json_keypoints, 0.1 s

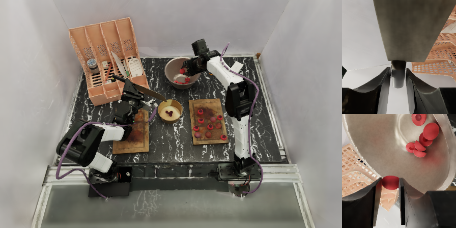R 520 -76 144, 52 22 -83, -77 -31 -56, 27. L 380 209 224, 99 -16 4, 9 30 -95, 22. Camera -203 23 971, 48 -1 -88, -4 -100 -1
{"right": {"points": [458.4, -102.8, 243.2, 538.3, -68.9, 157.2, 502.5, -83.2, 130.9]}, "left": {"points": [261.4, 227.5, 219.4, 381.6, 214.8, 204.7, 377.9, 202.2, 244.1]}}

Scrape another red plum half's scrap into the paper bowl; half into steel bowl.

{"right": {"points": [469.6, -108.3, 231.5, 556.4, -71.8, 150.7, 508.6, -91.1, 114.9]}, "left": {"points": [261.4, 227.6, 219.4, 380.6, 211.5, 214.9, 378.8, 205.4, 233.9]}}
